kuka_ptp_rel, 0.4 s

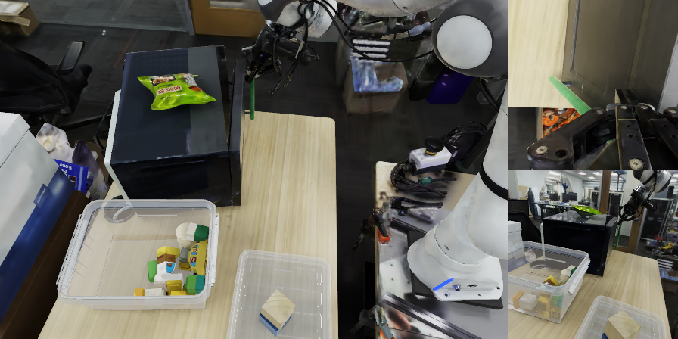R joints -25 16 -17 -110 43 133 3, 558 -376 228, 45 15 -88, 83 29 47, 2. Camera 396 413 849, 11 -59 -80, -98 -18 0

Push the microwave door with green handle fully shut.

PTP_REL {A1 -0.13, A2 0.17, A3 0.25, A4 0.31, A5 -0.07, A6 -0.03, A7 0.25}
GRIP(1.9)
